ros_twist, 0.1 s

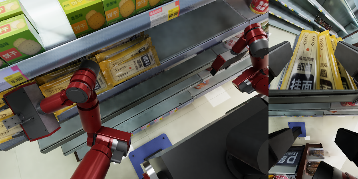R 290 -433 427, -2 1 -100, -1 -100 -1, 78. L 385 468 687, 30 83 -47, 85 0 53, 78. Camera 103 194 1173, 37 -20 -91, -48 -88 0

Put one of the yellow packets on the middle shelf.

right_twist: {linear: {x: 0.000, y: 0.000, z: 0.000}, angular: {x: 0.00, y: 0.00, z: 0.00}}
right_gripper: {position: 0.078}
left_twist: {linear: {x: -0.010, y: 0.016, z: 0.004}, angular: {x: 0.02, y: 0.35, z: -0.18}}
left_gripper: {position: 0.078}
